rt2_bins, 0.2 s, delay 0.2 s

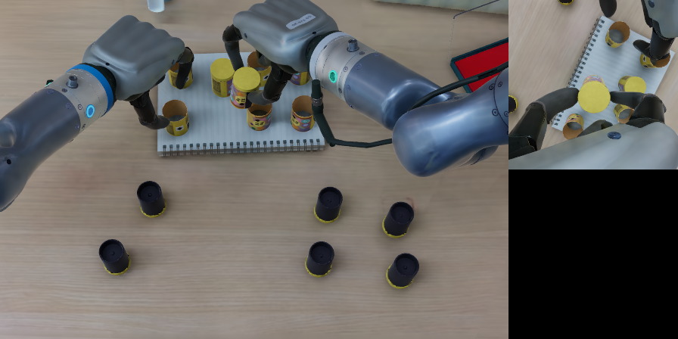R 441 3 112, -13 29 -95, 88 47 3, 30, tips 15 57 144, 12 122 144, 1 82 87, -17 76 79, -36 79 73. L 439 95 68, -13 -43 -89, 95 -33 2, 44, tips 12 46 144, 14 127 145, 21 79 98, 37 78 84, 54 84 80. Camera -8 2 879, 41 -1 -91, 0 -100 1

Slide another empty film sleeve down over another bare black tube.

0 128 128 128 128 129 127 185 128 128 128 128 128 128 128 128 128 128 128 128 128 128 128 128 129 128 127 128 128 117 128 128 128 128 128 128 128 128 128 128 128 128 128 128 128
